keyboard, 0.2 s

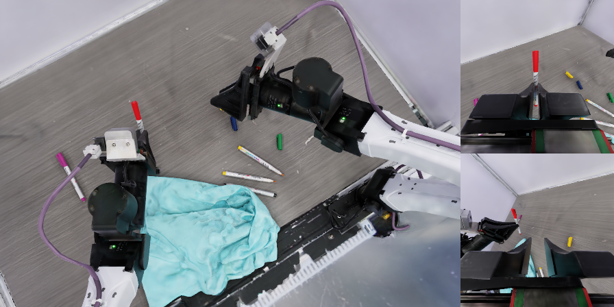R -16 553 223, -89 23 38, 44 54 72, 32. L -183 593 152, -4 20 98, 100 0 4, 9. Camera 752, 0 98 19, 100 0 0

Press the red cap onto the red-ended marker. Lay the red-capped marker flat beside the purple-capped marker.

R> d5 f33 w2 k10 e5 l13 L> a51 f16 s17 k10 q6 l1 x9
